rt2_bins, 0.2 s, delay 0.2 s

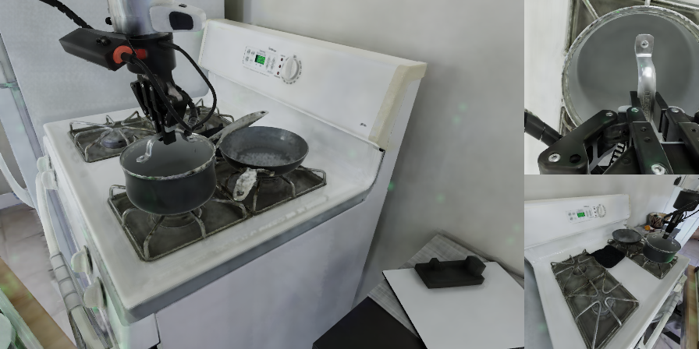R 370 -29 195, 6 -2 -100, 7 100 -2, 16. Camera 65 -472 437, 68 51 -52, 62 -78 5

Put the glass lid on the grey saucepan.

0 128 128 128 128 127 128 255
